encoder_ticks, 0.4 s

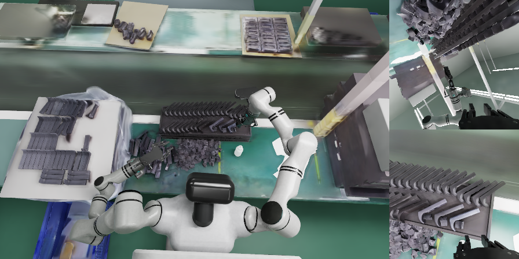R joints 77 75 -120 -54 -100 -93 198, 462 -188 200, 16 4 -99, 25 -97 0, 30. L joints 16 -92 100 85 -153 -68 -39, 303 158 256, 56 -82 15, 71 56 42, 26. Camera -108 30 1233, 46 2 -89, 6 -100 1
2926,2901,683,1431,913,991,4299,30,2226,998,3190,3019,309,1271,1609,26

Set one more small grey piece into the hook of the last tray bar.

done
